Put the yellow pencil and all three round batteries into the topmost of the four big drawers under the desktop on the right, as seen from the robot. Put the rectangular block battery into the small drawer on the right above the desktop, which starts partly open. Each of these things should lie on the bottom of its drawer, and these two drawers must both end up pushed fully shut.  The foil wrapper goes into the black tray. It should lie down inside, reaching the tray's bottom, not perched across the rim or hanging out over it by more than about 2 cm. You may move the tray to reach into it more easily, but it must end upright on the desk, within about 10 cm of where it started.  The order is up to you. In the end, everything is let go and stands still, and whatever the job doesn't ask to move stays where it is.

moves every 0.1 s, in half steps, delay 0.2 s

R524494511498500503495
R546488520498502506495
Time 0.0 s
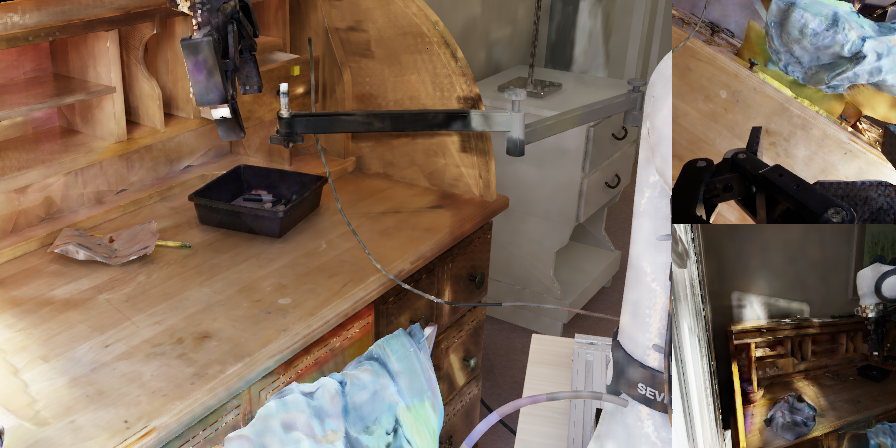C524 R477556437519597518491520402088e579462399

R571484533496502510500
R590478541496500514500
R598474543495500516500
R602478544495500518493
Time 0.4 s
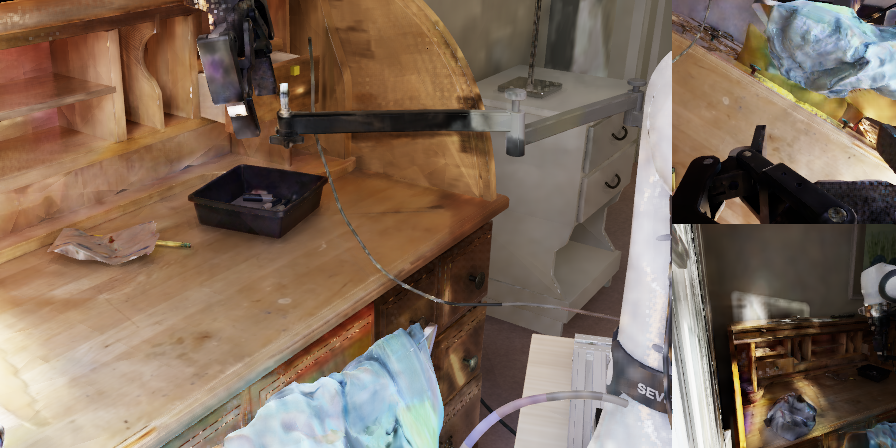C524 R483555441518597516488518402083e584463398

R602482541494498520493
R602486541496498521494
R578492531499496516500
R576496534498496518480
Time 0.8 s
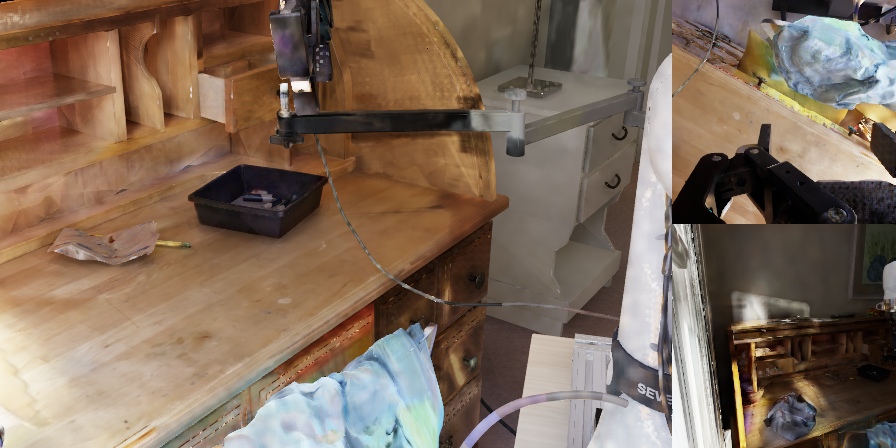C524 R497552447512599511485513402076e598467394

R576500537498496518480
R585502545497498519483
R569500537499498516493
R569502537500496519500
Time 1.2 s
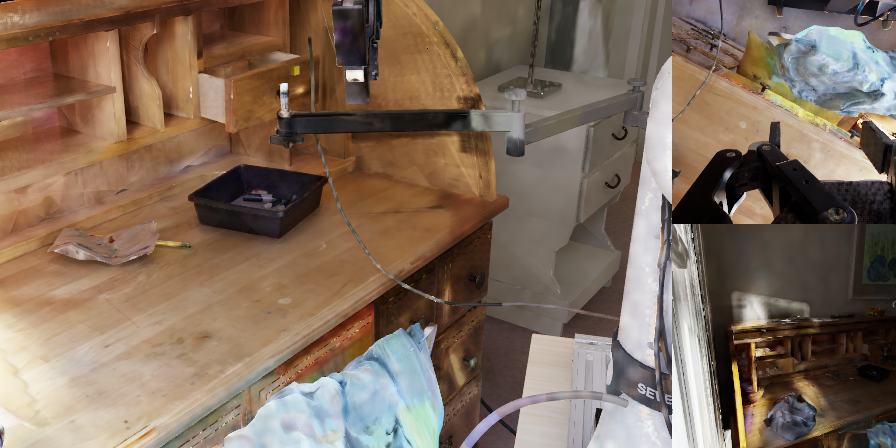C524 R508552452505599509484509402056e609472390

R572506539499496521500
R583512545498496522500
R566510537500496519500
R566512537500496522500
